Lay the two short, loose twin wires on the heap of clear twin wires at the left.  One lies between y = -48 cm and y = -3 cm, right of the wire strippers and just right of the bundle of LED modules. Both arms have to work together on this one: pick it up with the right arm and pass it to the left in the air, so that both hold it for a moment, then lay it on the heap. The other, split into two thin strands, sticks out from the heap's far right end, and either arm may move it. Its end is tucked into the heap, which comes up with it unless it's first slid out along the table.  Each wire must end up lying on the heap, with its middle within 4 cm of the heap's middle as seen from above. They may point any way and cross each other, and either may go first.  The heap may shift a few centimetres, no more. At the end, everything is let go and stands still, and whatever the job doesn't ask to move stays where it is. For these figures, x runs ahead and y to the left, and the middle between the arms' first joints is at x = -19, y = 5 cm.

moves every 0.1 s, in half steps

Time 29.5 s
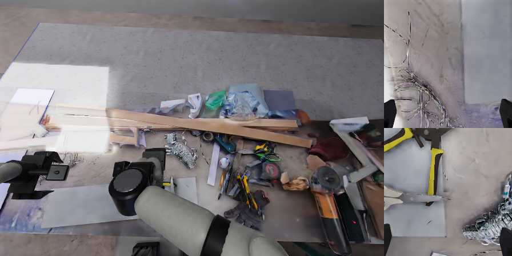C567 R475636265499600498497502600089e533548217 L389636262502600500501500400089e333549210

L499516510500502500460
L498532520500506500460
L499568548499512502460
L502596563499518502472
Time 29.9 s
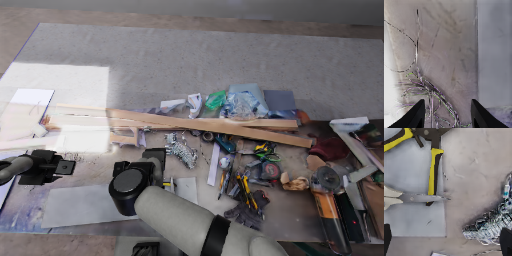C567 R475636265499600498497502600089e533548217 L388644270500600500496500400034e335554214

L506604564500518500489e527566556
L508598557498518499500e530562548
L508568544500514500500
L510546524500508500500
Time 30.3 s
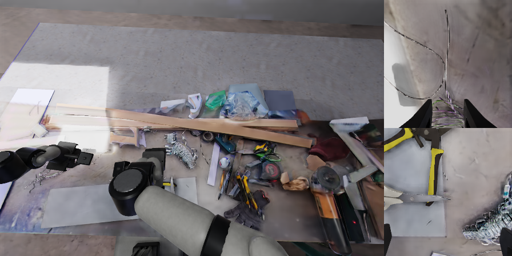C567 R475636265499600498497502600089e533548217 L388661280499600500487500401027e339565223

L510520509
L503508505
hold
hold
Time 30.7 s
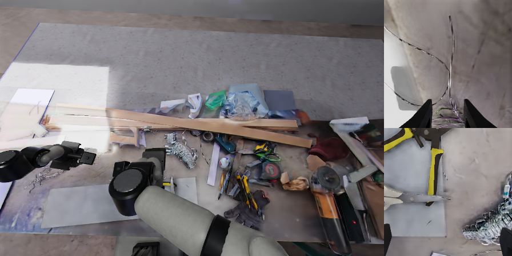C567 R475636265499600498497502600089e533548217 L389662281500600500486500401027e340567224

hold
hold
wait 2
L500518500
L501534498
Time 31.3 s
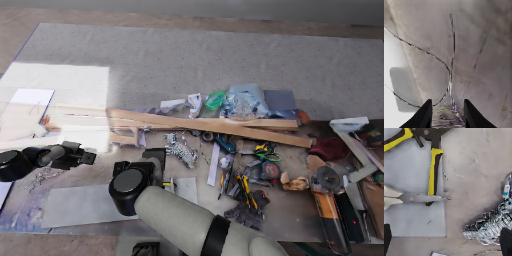C567 R475636265499600498497502600089e533548217 L388664281499600500486500401027e341568224

L504544495501502498500
L509540496
L506528500
L504516501
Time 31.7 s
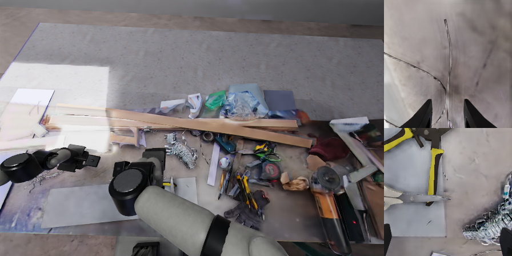C567 R475636265499600498497502600089e533548217 L388671281500600500485500401027e342572224

L505510504
L503510503
L504506501
L504502501
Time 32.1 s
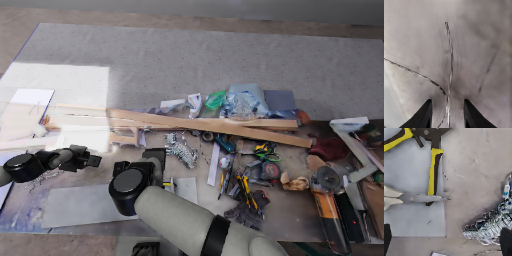C567 R475636265499600498497502600089e533548217 L388673281500600500485500401027e342573225

hold
hold
hold
hold
L504500501
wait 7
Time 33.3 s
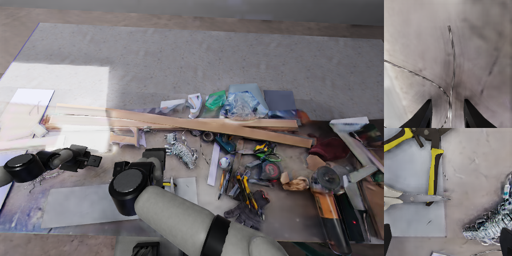C567 R475636265499600498497502600089e533548217 L389673281500600501485501401027e342573225

L498500499498500501473
L498500499498500501473
L499500498498500499487
L499500498500500500494
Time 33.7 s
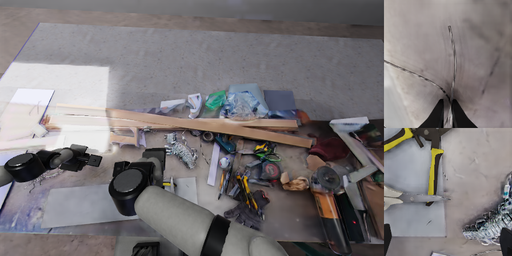C567 R475636265499600498497502600089e533548217 L389673281500600500484500401007e342573225

L501500498500500500494
L501500498500500500494
L500496500
L500492500
L512494501
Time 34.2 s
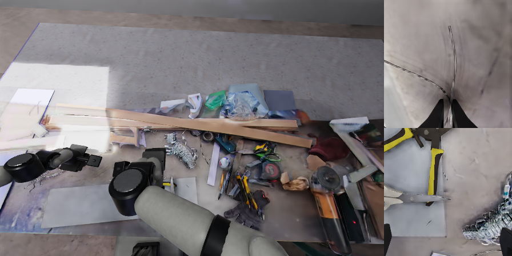C567 R475636265499600498497502600089e533548217 L389673281500600500484500401007e342574225

L526496503
L543498504
L555498506
L543482504
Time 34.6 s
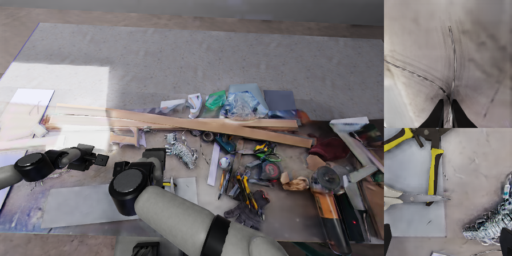C567 R475636265499600498497502600089e533548217 L397672282501600500484500401007e345575227

L524468505
L507464506
L501468502
L497484497
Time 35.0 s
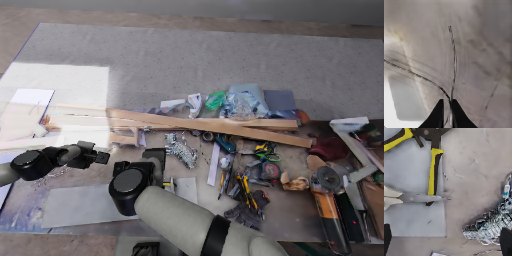C567 R475636265499600498497502600089e533548217 L400666283501600501484501401007e346573229

L497494495
L497500495
L499500496
L499500496
L499500496
hold
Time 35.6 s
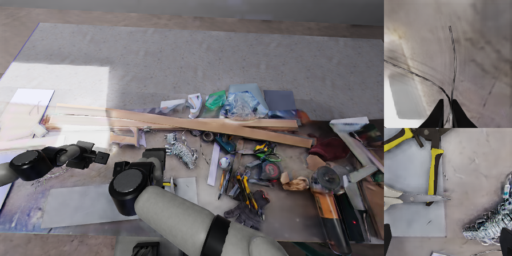C567 R475636265499600498497502600089e533548217 L399666283500600501484501401007e345572228

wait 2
L485500494
L469498491
L428498483
L400496477
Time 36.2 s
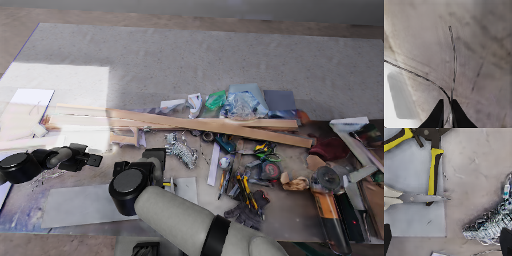C567 R475636265499600498497502600089e533548217 L391665279501600499484500401007e341569224

L374494474501500502494
L367492471501502502494
L371490472
L372488473
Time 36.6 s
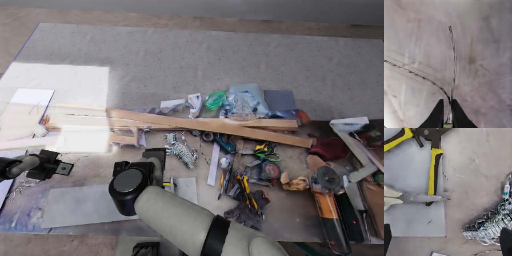C567 R475636265499600498497502600089e533548217 L367664272500600499481499402007e333559212

L389494482
L401504483501500502494
L440520491
L466536494
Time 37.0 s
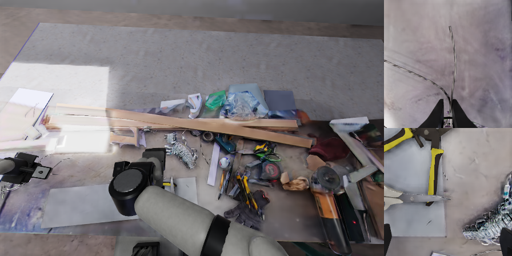C567 R475636265499600498497502600089e533548217 L350665270499600500482500402007e331554207

L487536496
L498526501
L502512507
L502504509
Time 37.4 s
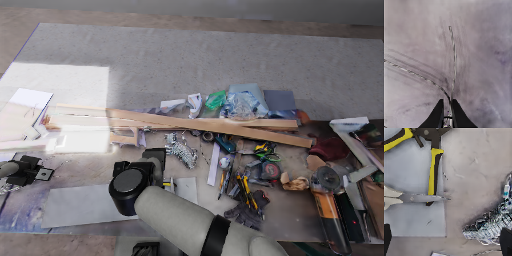C567 R475636265499600498497502600089e533548217 L349669268499600499483499402007e331557207

L500502508
L500502508
L498502508
L498502506
hold
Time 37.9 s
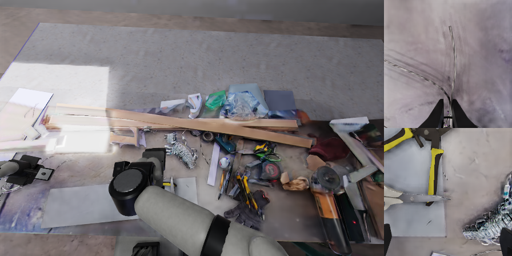C567 R475636265499600498497502600089e533548217 L349670269499600500482500402007e331557208

hold
hold
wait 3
L505498506502500507494
L510496509504500516494
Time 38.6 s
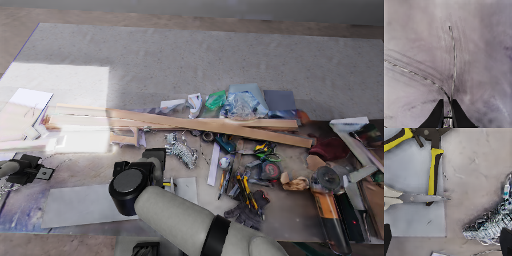C567 R475636265499600498497502600089e533548217 L349670270496600501482501402007e331557208

L527496514502500515494
L543496517500500508494
L545494530
L548496529
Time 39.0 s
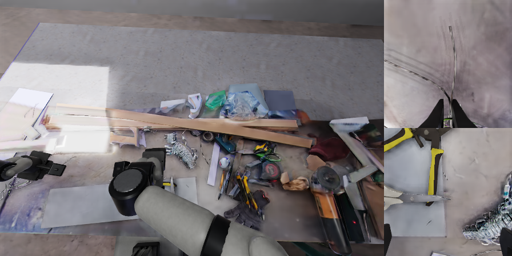C567 R475636265499600498497502600089e533548217 L356670274491600502482500402007e333560212

L543498525
L533496522
L512494516
L500494508
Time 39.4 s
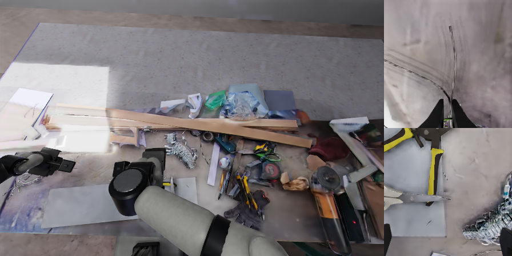C567 R475636265499600498497502600089e533548217 L363670277492600502481500402007e335563215

L491496502
L491496502
L496496501
L496498499
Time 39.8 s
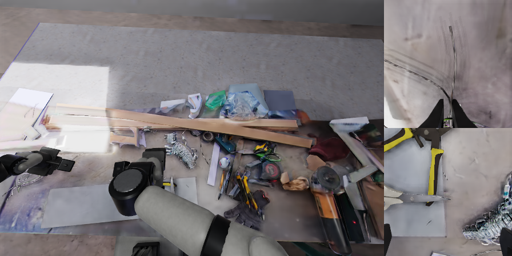C567 R475636265499600498497502600089e533548217 L362670278491600502482500402007e335563215

hold
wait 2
L515500504
L531500509
L552500515
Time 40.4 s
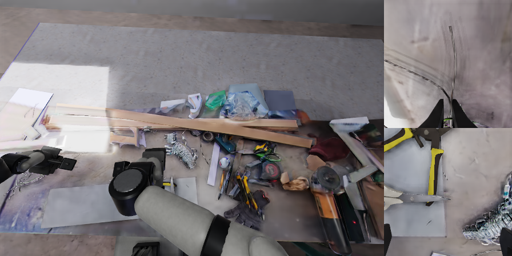C567 R475636265499600498497502600089e533548217 L364669279489599502483500401007e336564217

L565500519
L566502515
L564504515
L546512507498502487494
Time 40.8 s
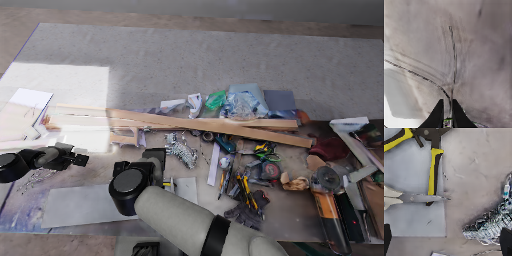C567 R475636265499600498497502600089e533548217 L376669283491600502482500402007e339568221

L530518503495502476494
L506518500495500480494
L496520491496498491494
L521514492497500495494
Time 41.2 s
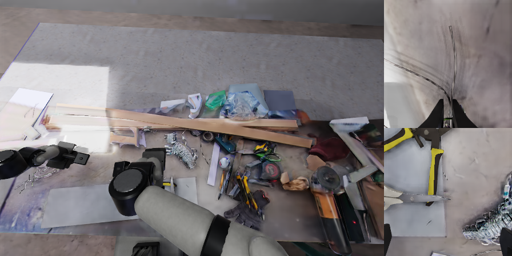C567 R475636265499600498497502600089e533548217 L377671284500600500482500402007e339570221

L533508495
L542506493
L542506491
L531506488
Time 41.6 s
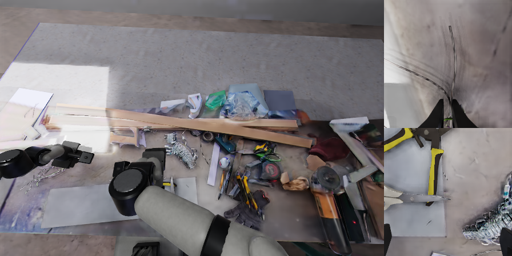C567 R475636265499600498497502600089e533548217 L382671284501600501483501401007e340572223

L520506489
L511506491
L509504492
L509506490
L509504492
L507504492
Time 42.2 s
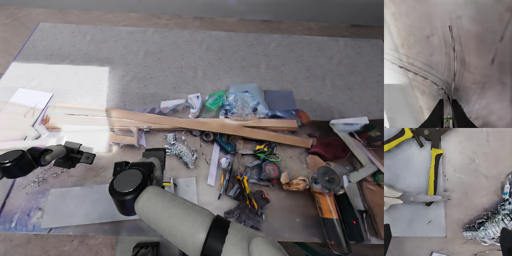C567 R475636265499600498497502600089e533548217 L383672284501600500482501402007e340572223

L506504493
L504504495
L503502497
L503502497
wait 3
L502502499507500498494
L501502498513500498494
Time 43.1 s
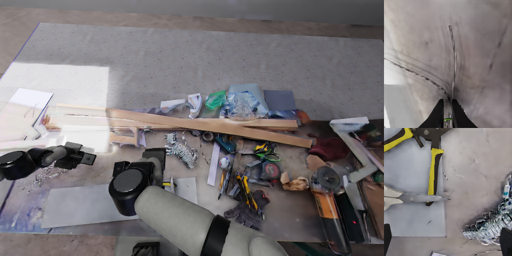C567 R475636265499600498497502600089e533548217 L384672283502600503482503402007e340572222

L496502499524500495494
L494500500531498494494
L492500500524498497494
L492500500515498498494
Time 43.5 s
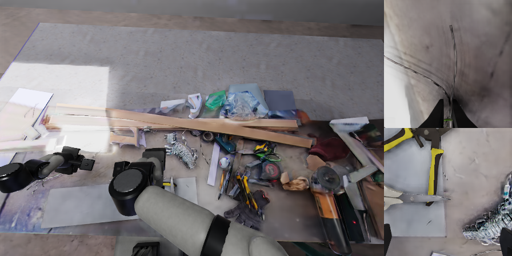C567 R475636265499600498497502600089e533548217 L385672283506598520482520404007e337572218

L491498504508498500494
L491500502
L491498504
L489498503
L491498504
L493498504
L493498504
L494498505
L495498503
L495498503
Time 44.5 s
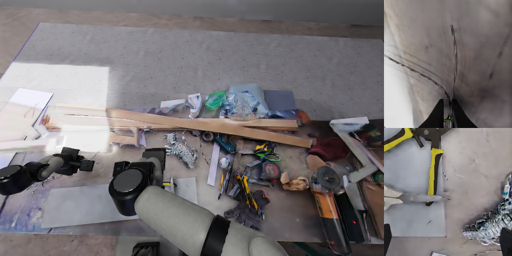C567 R475636265499600498497502600089e533548217 L385672283506597521483522404007e337572217

L495498503
L497498503
L497498503
hold
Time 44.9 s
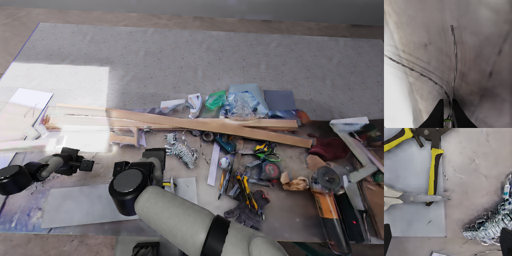C567 R475636265499600498497502600089e533548217 L384672283506597521483522404007e337572217

hold
hold
hold
hold
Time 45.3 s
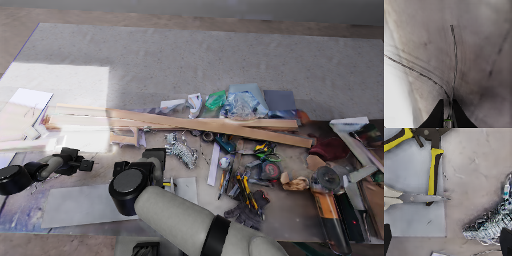C567 R475636265499600498497502600089e533548217 L384672283506597522483522404007e337572217

hold
hold
L501500502501500498514
L501498502501500498504
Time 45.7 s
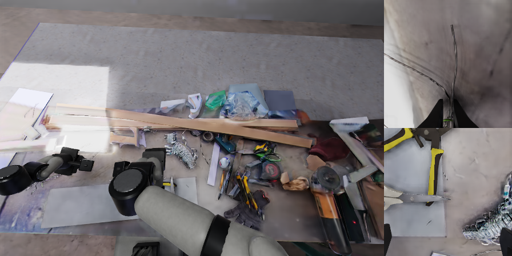C567 R475636265499600498497502600089e533548217 L384672283506597522483523404011e337572217

L502500501493500502500
L502500501484502504500
L501502498473502507500
L500502500468500509500
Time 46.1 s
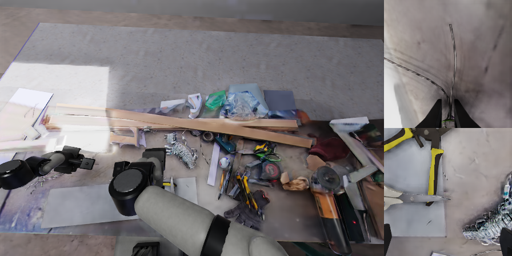C567 R475636265499600498497502600089e533548217 L384673282502600509482509402010e338572220

L508502502476500505500
L516500503487500502500
L527500500494500500500
L538500499
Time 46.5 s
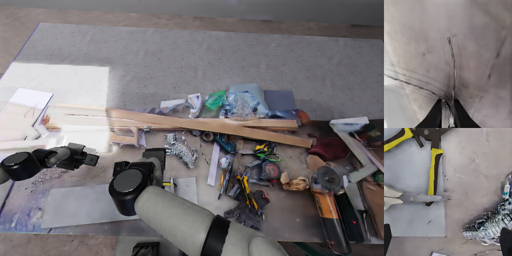C567 R475636265499600498497502600089e533548217 L386673283500600501482501402010e341574224

L534498499
L530500496
L521500498
L513500498
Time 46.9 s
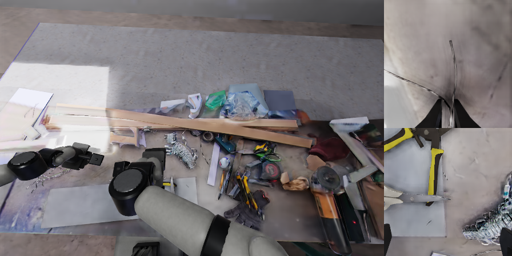C567 R475636265499600498497502600089e533548217 L391673283500600500482500402010e343575225

L503500497
L501500496
L503500497
hold
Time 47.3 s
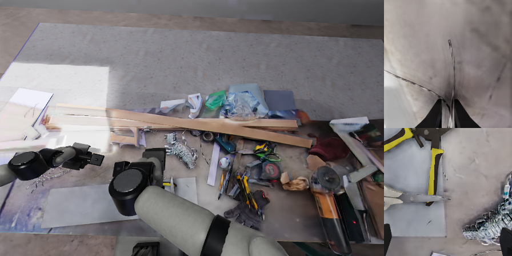C567 R475636265499600498497502600089e533548217 L391673283500600500482500402010e343575226

hold
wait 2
L513500500
L523500500
L537500501
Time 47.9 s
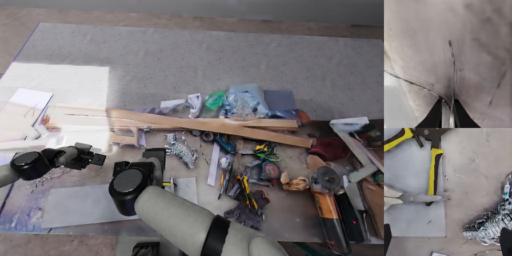C567 R475636265499600498497502600089e533548217 L393673283500600500482500402010e344576227

L544500500
L540500497
L537500496
L515502498
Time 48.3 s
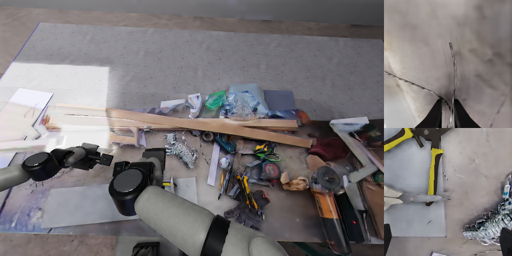C567 R475636265499600498497502600089e533548217 L400673283500600500482500402010e347578229

L499502502
L492502500
L496502501
L496502501
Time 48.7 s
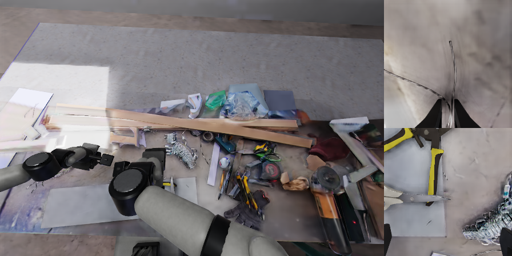C567 R475636265499600498497502600089e533548217 L400673283500600500482500402010e347578229

hold
hold
L493502502
L489502501
L484500504
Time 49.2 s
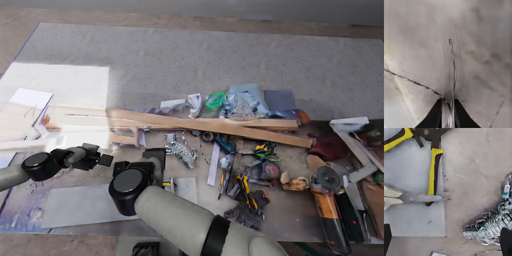C567 R475636265499600498497502600089e533548217 L400673282500600500481500402010e347578229

L484500504
L486502504500498500490
L493504504500498500490
L497502503500498500494
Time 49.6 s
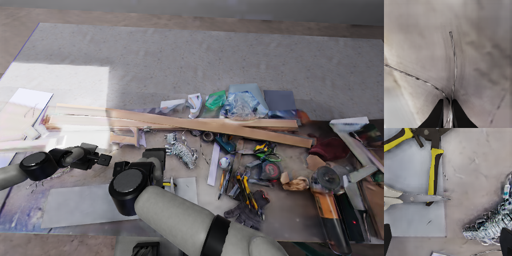C567 R475636265499600498497502600089e533548217 L398673283500600500481500402008e346577228

L497500503500498500494
L494498505500498500494
L496494505
L506492502
L515492498
L516476496
L518460497
L511462497
